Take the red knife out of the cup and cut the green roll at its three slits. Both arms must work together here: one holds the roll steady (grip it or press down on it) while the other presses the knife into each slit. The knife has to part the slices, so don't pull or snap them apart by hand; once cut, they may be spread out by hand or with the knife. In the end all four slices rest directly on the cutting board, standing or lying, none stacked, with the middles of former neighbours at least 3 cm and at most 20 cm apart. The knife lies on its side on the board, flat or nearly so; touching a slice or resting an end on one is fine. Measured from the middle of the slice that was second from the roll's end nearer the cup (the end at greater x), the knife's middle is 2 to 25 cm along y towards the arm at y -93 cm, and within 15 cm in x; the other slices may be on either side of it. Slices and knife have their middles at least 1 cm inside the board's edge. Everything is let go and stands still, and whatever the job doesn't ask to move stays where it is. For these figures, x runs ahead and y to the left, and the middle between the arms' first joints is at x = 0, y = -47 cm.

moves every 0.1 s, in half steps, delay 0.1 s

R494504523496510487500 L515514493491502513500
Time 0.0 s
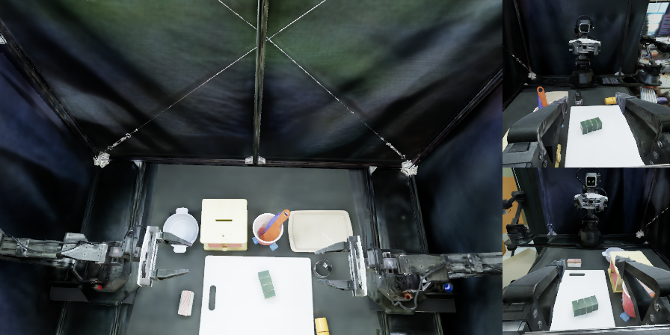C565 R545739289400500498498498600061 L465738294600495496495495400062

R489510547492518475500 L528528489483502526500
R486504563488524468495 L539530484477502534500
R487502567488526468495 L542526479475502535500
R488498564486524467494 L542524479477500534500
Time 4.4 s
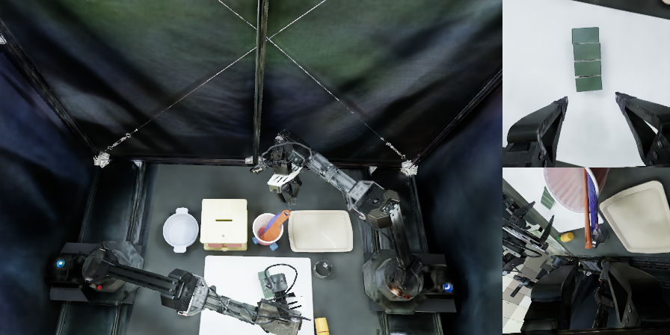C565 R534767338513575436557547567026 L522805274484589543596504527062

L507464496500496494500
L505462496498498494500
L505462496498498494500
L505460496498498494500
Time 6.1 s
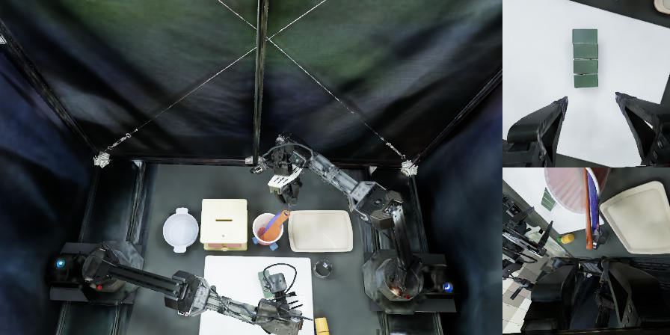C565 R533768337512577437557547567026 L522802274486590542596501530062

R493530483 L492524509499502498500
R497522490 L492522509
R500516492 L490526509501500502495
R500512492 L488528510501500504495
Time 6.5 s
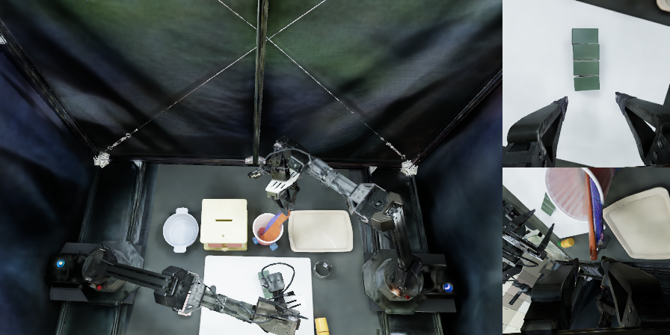C565 R532771335512577437557546568026 L522804275488590542596499528060

R496510489 L490526509501498502495
R493508485 L491524511
R493508483498500494495 L491526511
R491508484502500493495 L491526513
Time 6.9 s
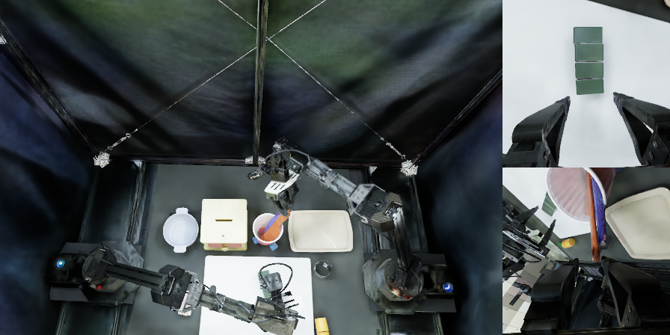C565 R531771334512577438558546568024 L521807275489590542596499528056

R489522485502500493493 L492524515
R488534487503500495495 L492524515
R486546488502500493495 L492522515
R488554487500500492500 L491522513
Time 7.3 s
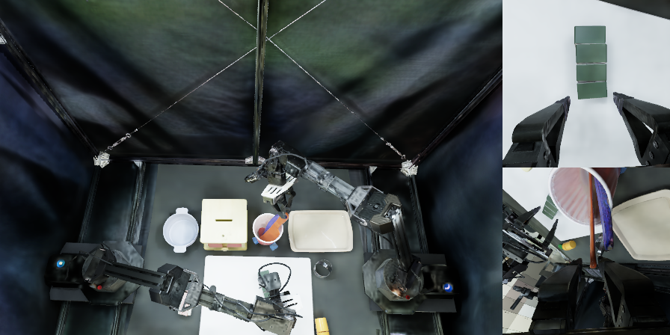C565 R529772332512579440559543569016 L520810276489590542596499528056

R490556486498500492500 L493518512
R495546489498500492500 L493514512
R497542490498498492500 L495512510501500502495
R497542490496500493500 L495510510501498502495
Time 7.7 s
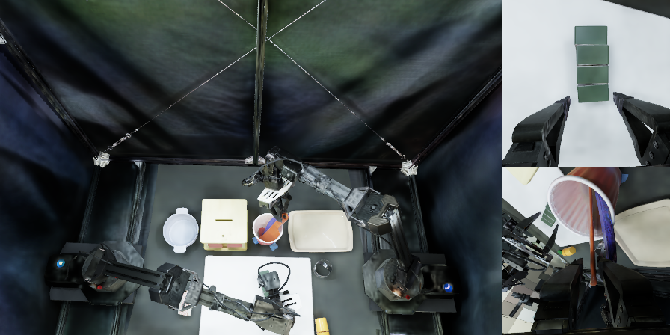C565 R527777331513580441559542569015 L520811277489590542596499528054

R496542489496500493500 L495512510
R496540489496500493500 L495510510
R498540488496498493500 L494512508
R498538488496498493500 L496510507
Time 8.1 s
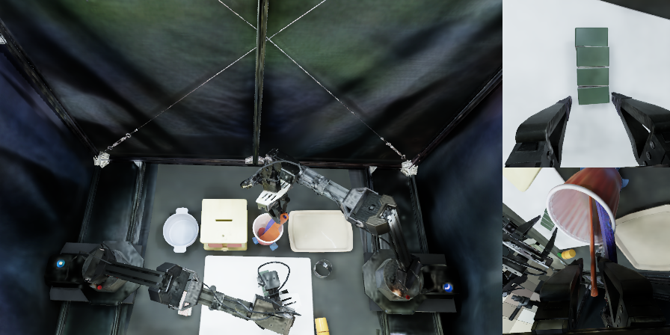C565 R526780330513580441559542569015 L519812277488590542596499528052

R499536490496498493500 L497508503
R501534491496498493500 L499508502
R503530491496498493500 L498506501501502502493
R504526493496498493500 L500506500500502500493
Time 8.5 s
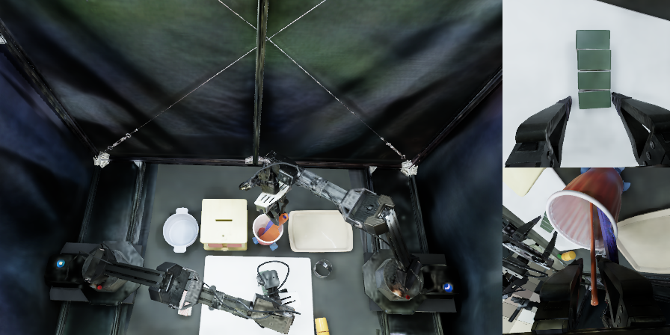C565 R525781330513580441559541569015 L519812278488590542596500529049

R504526493496500493500 L500506500
R504524493496500493500
R504524493496498493500
R503518495496500495500
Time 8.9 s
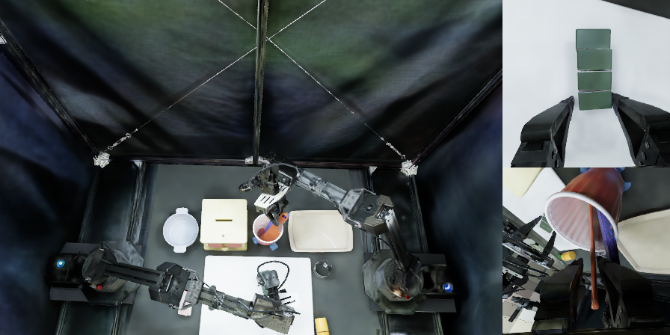C565 R525783329514579440559541569015 L519813278488590542596500528045

R504514499499500496485 L500498500500500500477
R502508501499500498485 L500498500500500500477
R502502501499500498495 L500498500500500500487
R501502502500500500495 L500498500500500500487
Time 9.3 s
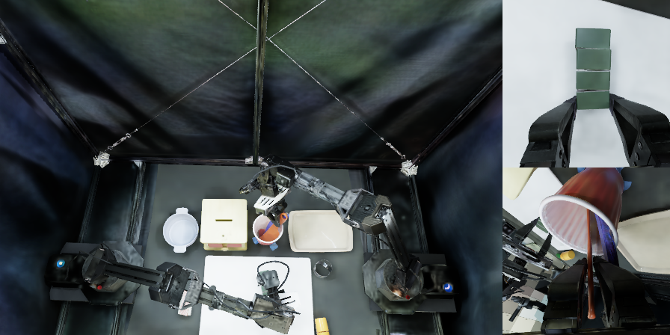C565 R526784329516578440560541569005 L519813278488590542596500528036

R500500500500500500495 L500498500500500500487
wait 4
R503486503 L500488500
R506472505 L499476498
R514446510 L500478492500504500490
R517422516 L499482484499508498490
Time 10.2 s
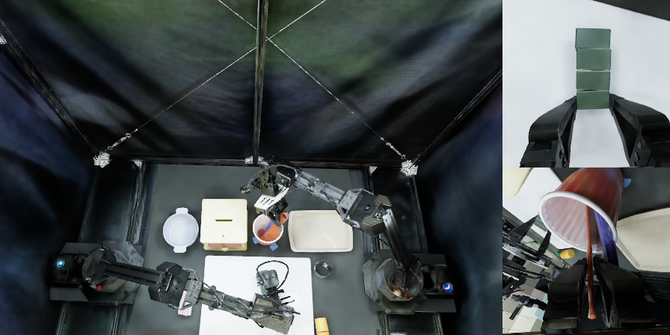C565 R526782329517578439560541569005 L518812278486589543596501529036

R518412518 L500486479499510498490
R520402519 L496490474499512498490
R520396519504502505495 L493496469500516500490
R520398517504500507495 L492498467499516498490
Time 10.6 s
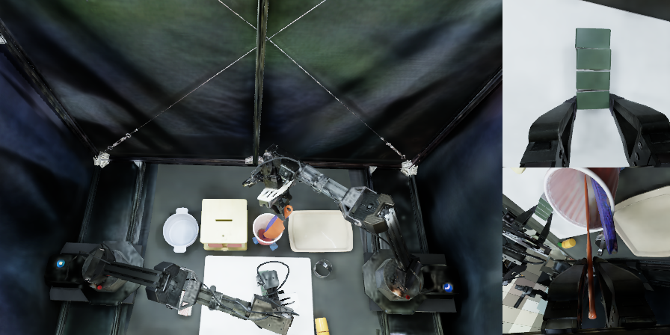C565 R530770332519576438561540568005 L518810276489590543597500524036

R519402513515506516495 L491500469500514500490
R517408507527512525495 L492500473500512500490
R514422498534516529495 L496504480500510500490
R512442492536518529495 L498504488499506498490
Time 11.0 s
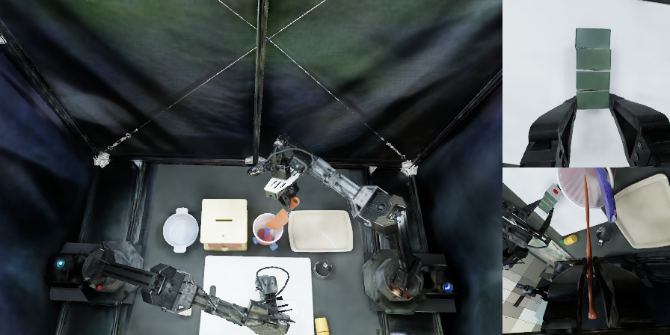C565 R532758333508584446560539570005 L517810273492590543598500518036

R510458486538518528495 L499506490
R509466483538516528495 L500506492
R506474473538510528495 L500508492
R504482465538506528495 L500510492
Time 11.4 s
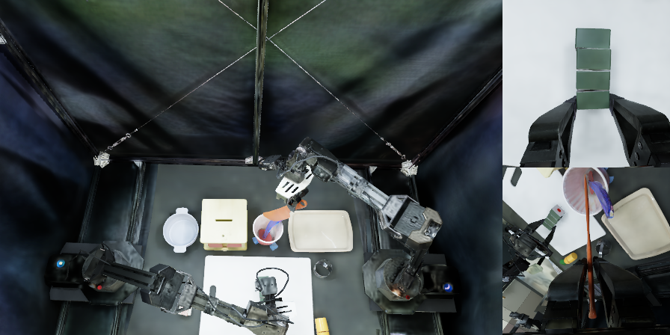C565 R533753331490593465561534571005 L517811273493590543599500517036

R500490460538502528495 L500512492
R500498458538500530495 L498514492
R499508456537496531495 L498512492
R499514454537494531495 L498510492
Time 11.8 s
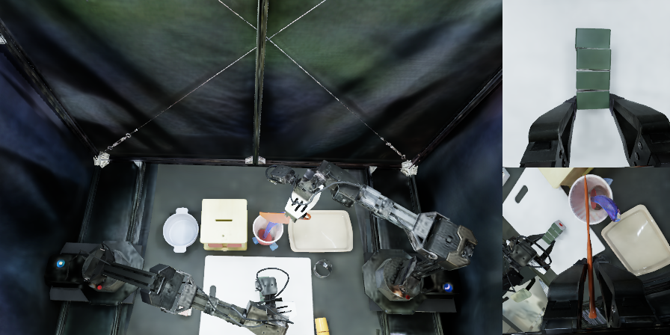C565 R533754324474595485556527578005 L517812273493590543599499517036

R496526453534490529495 L498508492
R495530449534486529495 L498508492
R493540450532484530495 L498508492
R491544450530482530495 L498508492
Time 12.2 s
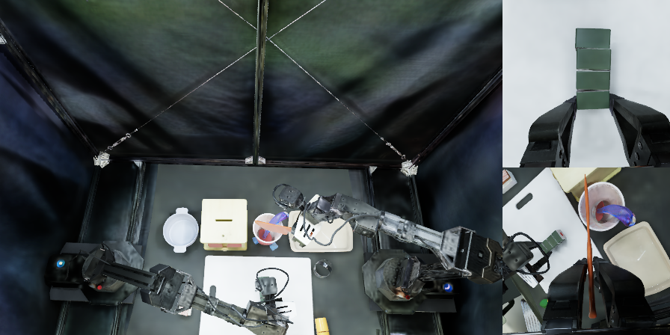C565 R533760315459591501545520587005 L517812273494590543599499517036

R489552451528478529495 L498508492
R488554454528476529495 L498508499
R491536469519484519495 L498508499
R489538472516484518495 L499506502
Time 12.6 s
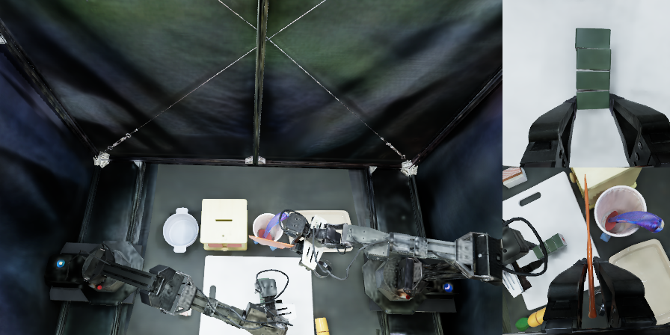C565 R532769306445583508531512594005 L517812272494590543599499516036

R491550469517482520495 L498506501
R489540470514484519495 L499504502
R488544466512480519495
R488554466513478521495
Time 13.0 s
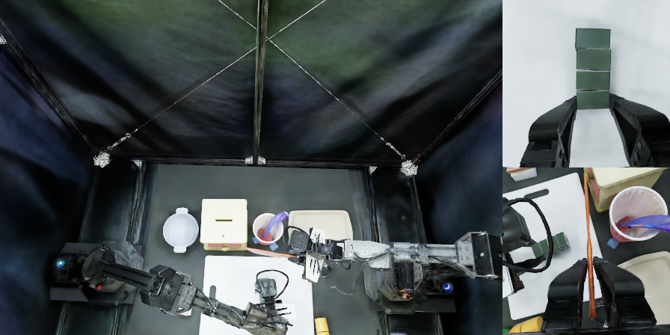C565 R531777301436577508521507598005 L516813272494590543599499516036

R489548472512480517495
R489552470510478518495
R489552470508480519495
R491550471507480517495
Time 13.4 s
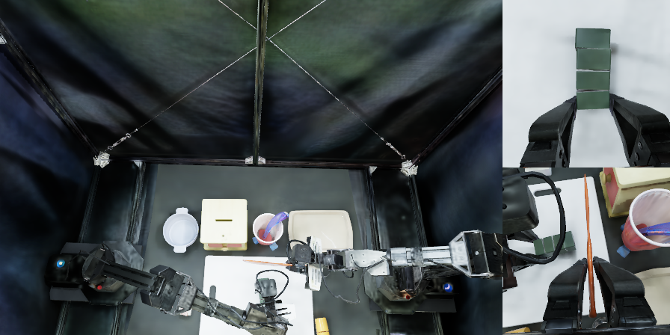C565 R530786296427568505508502600005 L516813272494590543599499516036

R493536477505486511495
R496528480503486510495
R497524478500488508495
R498524480500488508495
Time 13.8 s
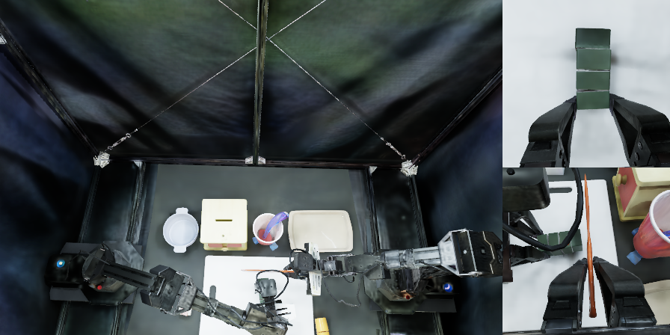C565 R529791293422563500500500600005 L516813272494590543599499516036

R498520480500490506495
R499520482499490504495
R499518484497490505495
R501518483497492505495
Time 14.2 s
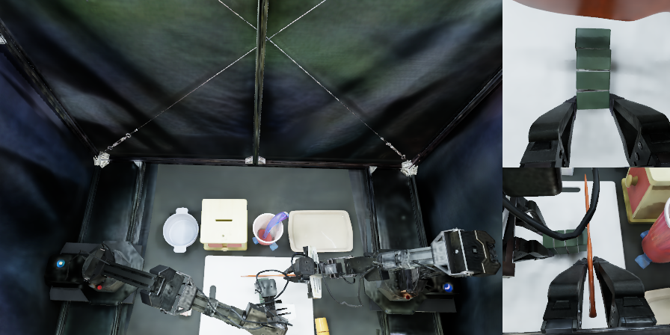C565 R529794290420560496494500600005 L516813272494590543599499516036

R500516485500492506495
R501512489499494504495
R502510493
R501506498
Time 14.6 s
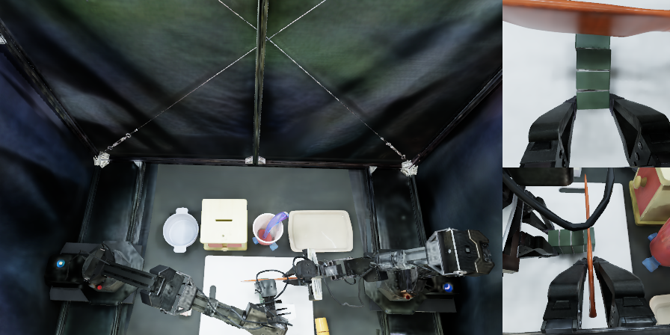C565 R529795288419558493491500600005 L516813272493590543599499516036

R501506498
R502506499
R500504500
hold
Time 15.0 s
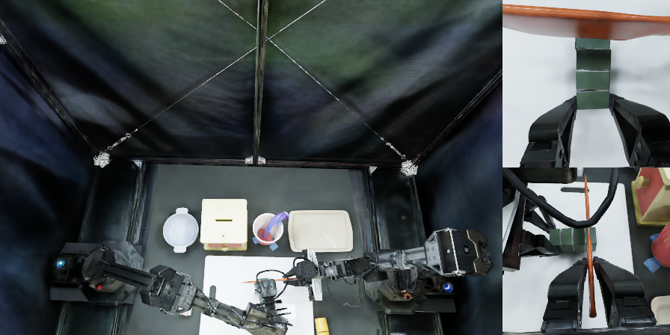C565 R529796288419558492491500600005 L516813272493590543599499516036

hold
hold
R508508498499502498495
R518516497499504496495
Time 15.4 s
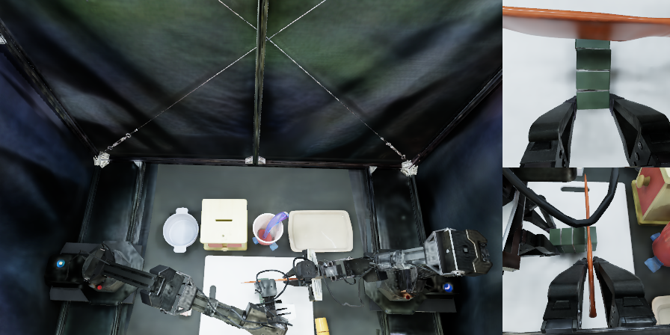C565 R529796288419558493492501600005 L516813272493590543599499516036

R518518497
R513518494
R502516493
R495516491
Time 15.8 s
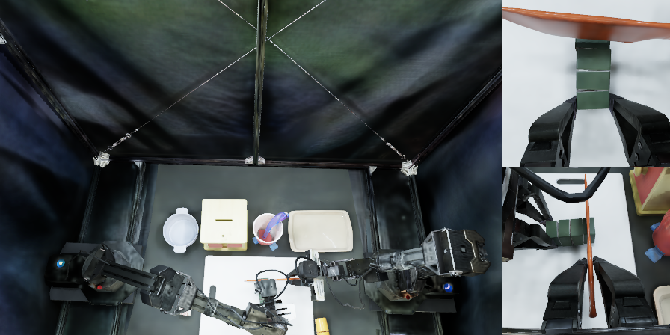C565 R531799289420559494494501600005 L516813272493590543599499516036

R488512487
R483508484
R480508483
R480508483
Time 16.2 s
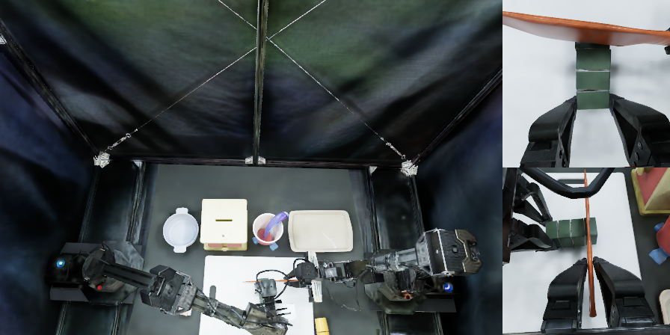C565 R529801287419559495494501600005 L516813272493590543599499516036

R482510489
R482508495
R480502498
R482502503
